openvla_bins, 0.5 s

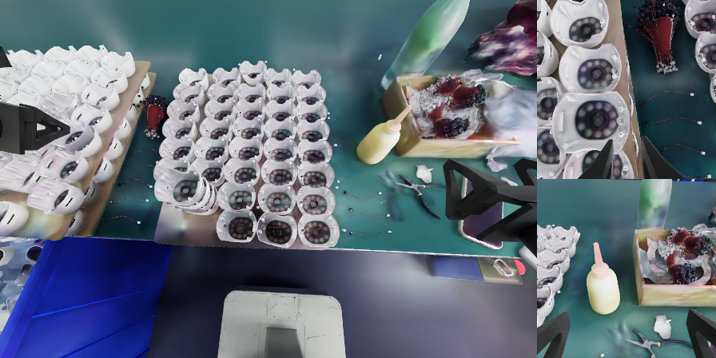R 296 -15 254, 4 -72 69, 100 1 -5, 89. L -388 -92 345, 3 -18 98, 98 21 1, 21. Camera 424, -2 -40 -92

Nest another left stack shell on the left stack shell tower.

128 128 128 128 128 128 252 127 176 120 128 143 131 62
